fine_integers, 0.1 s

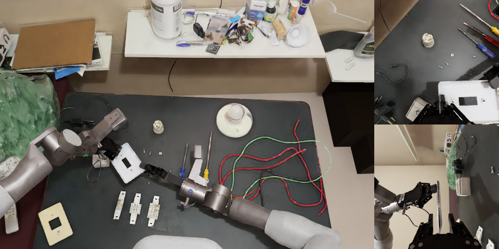R 389 111 123, 42 91 0, 0 0 -100, 31. L 458 198 133, 29 -41 -86, -82 -57 0, 3. Camera 48 -16 1198, 42 -1 -91, -2 -100 0
38855,11127,12308,-15458,3413,-3391,3074,45815,19833,13282,25001,-13036,6789,296

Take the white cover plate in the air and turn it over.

39040,11225,12395,-15460,3421,-3443,2744,45802,19826,13299,25000,-13024,6781,0
